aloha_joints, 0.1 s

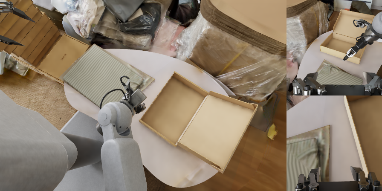R joints -69 62 -15 112 72 -23 59, 329 -63 82, 48 12 -87, -11 -97 -20, 59. L joints 140 -43 -93 -125 -43 3 66, 222 279 387, 37 -73 -57, -88 -47 2, 88. Camera 165 -218 850, 23 18 -96, 61 -79 0
[2.450, -0.757, -1.629, -2.178, -0.743, 0.060, 1.144, 1.00, -1.201, 1.073, -0.268, 1.958, 1.250, -0.401, 1.036, 0.68]

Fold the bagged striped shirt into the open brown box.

[2.447, -0.735, -1.675, -2.153, -0.760, 0.055, 1.205, 1.00, -1.197, 1.112, -0.298, 1.921, 1.211, -0.377, 1.047, 0.67]
